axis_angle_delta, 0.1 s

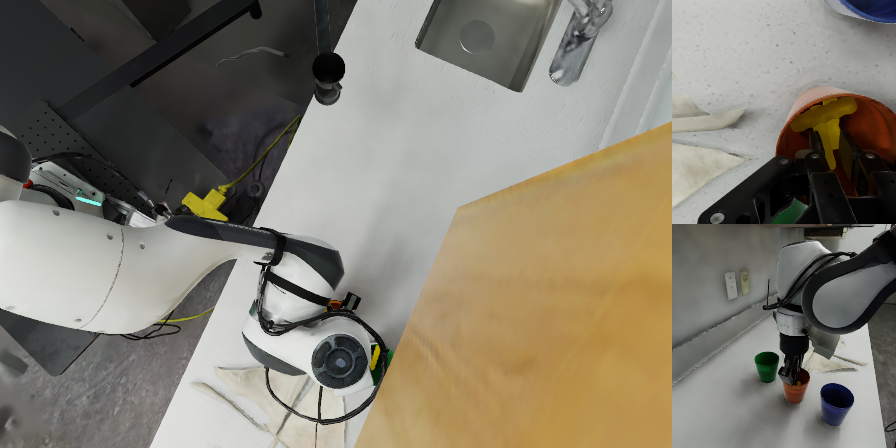R 568 253 51, -1 0 -100, -26 96 1, 19. Camera 480 344 966, -5 5 -100, 74 68 0

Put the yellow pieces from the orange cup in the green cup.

position: 0.2 0.2 0.2; rotation: 0.42 0.02 -0.91 0.2; gripper: 1.9
